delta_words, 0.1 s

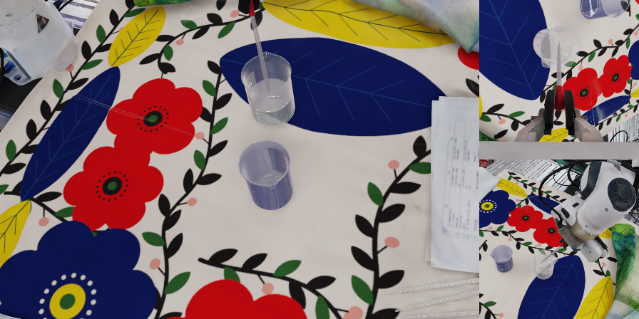R -86 577 649, -24 94 -25, -61 -35 -71, 11. Camera 787, -15 84 53, 98 17 0

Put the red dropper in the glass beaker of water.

R right 2 down 13 near 3 tipaway 0 close 1
